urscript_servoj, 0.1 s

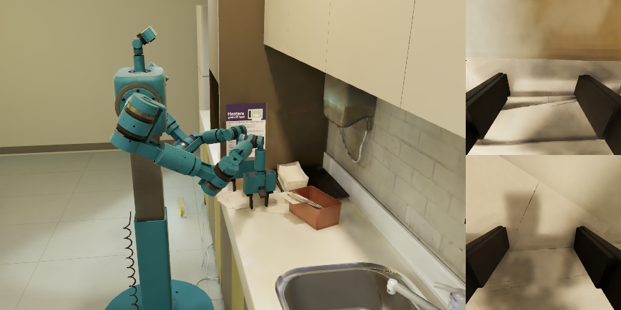R joints 150 -103 17 55 53 -90 -36, 484 -74 14, 0 1 -100, -99 -16 0, 64. L joints 47 110 -45 -66 -19 109 -154, 432 101 14, 0 0 -100, 98 20 0, 61. Camera 125 -1769 884, 13 93 -34, 99 -14 0
servoj([2.6140, -1.7998, 0.2913, 0.9538, 0.9269, -1.5686, -0.6293]) # right
rq_move(29) # right
servoj([0.8288, 1.9232, -0.7767, -1.1588, -0.3277, 1.8998, -2.6912]) # left
rq_move(38) # left

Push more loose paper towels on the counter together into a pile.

rq_move(27) # right
servoj([0.8268, 1.9293, -0.7755, -1.1515, -0.3304, 1.8913, -2.6869]) # left
rq_move(39) # left
